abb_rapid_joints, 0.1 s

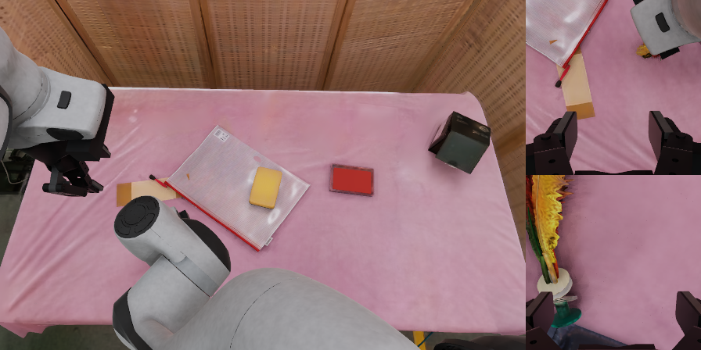R joints 29 14 23 -133 -2 135 -21, 280 135 99, -16 -10 -98, 50 -87 1, 85. L joints 2 -26 0 -131 0 105 45, 414 259 391, 0 0 -100, -100 -2 0, 50. Camera 230 -12 851, 37 1 -93, 4 -100 1
T_ROB_R: MoveAbsJ [28.9,13.6,23.4,-132.7,-2.3,134.8,-20.7], vmax, fine, tool0;
T_ROB_R: g_MoveTo 85.0;
T_ROB_L: MoveAbsJ [1.8,-26.4,-0.4,-131.0,-0.4,104.7,45.2], vmax, fine, tool0;
T_ROB_L: g_MoveTo 50.2;

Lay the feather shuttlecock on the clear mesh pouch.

T_ROB_R: MoveAbsJ [30.8,14.7,25.0,-131.0,-2.6,132.0,-20.9], vmax, fine, tool0;
T_ROB_L: g_MoveTo 50.3;
